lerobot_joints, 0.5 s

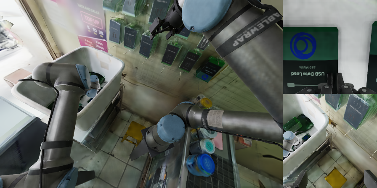R joints -72 -54 -110 -79 84 15, 370 -353 435, 48 3 -88, 2 -100 -2, 88. L joints -106 -168 -74 -29 89 301, 629 -15 -356, -1 0 -100, 69 -73 0, 10. Camera -59 -40 663, 49 -36 -80, -37 -91 19
{"right_j1.pos": -71.7, "right_j2.pos": -53.9, "right_j3.pos": -110.1, "right_j4.pos": -79.4, "right_j5.pos": 84.1, "right_j6.pos": 15.4, "right_grip.pos": 100, "left_j1.pos": -105.8, "left_j2.pos": -168.2, "left_j3.pos": -74.1, "left_j4.pos": -29.3, "left_j5.pos": 89.0, "left_j6.pos": 300.6, "left_grip.pos": 11}

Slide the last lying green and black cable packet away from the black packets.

{"right_j1.pos": -71.7, "right_j2.pos": -53.9, "right_j3.pos": -110.1, "right_j4.pos": -79.4, "right_j5.pos": 84.1, "right_j6.pos": 15.4, "right_grip.pos": 100, "left_j1.pos": -105.6, "left_j2.pos": -168.2, "left_j3.pos": -74.1, "left_j4.pos": -29.2, "left_j5.pos": 89.0, "left_j6.pos": 300.8, "left_grip.pos": 3}
